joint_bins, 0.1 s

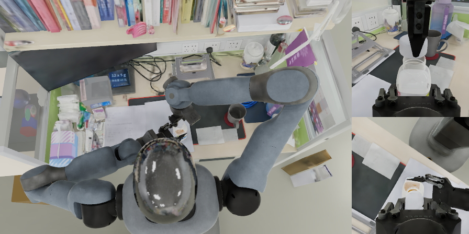R joints -104 -67 79 120 -3 41 -43, 320 -59 207, 0 0 -100, -55 84 0, 38. L joints 33 -37 41 -130 -48 27 -14, 326 -70 101, 43 -73 -53, -86 -50 0, 57. Camera -49 -21 1299, 34 -2 -94, -8 -100 -1

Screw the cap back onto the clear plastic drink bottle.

125 128 127 129 125 125 129 0 128 128 128 128 128 128 128 42
